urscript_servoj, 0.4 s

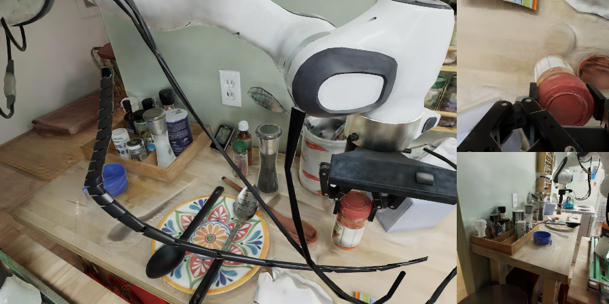R joints -40 33 -15 -91 13 123 -71, 425 -549 134, 2 1 -100, -16 99 0, 56. Camera 35 -540 528, 68 44 -58, 49 -87 -8
servoj([-0.7019, 0.5702, -0.2625, -1.5954, 0.2284, 2.1550, -1.2320])
rq_move(94)

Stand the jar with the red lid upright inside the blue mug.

servoj([-0.6960, 0.5361, -0.2689, -1.6146, 0.2058, 2.1311, -1.2103])
rq_move(211)
